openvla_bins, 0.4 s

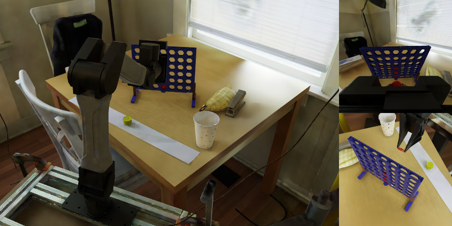R -43 -139 1137, 16 -32 93, 99 10 -13, 27. Camera 726, 0 -81 -59

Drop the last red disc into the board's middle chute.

129 95 116 186 131 119 41
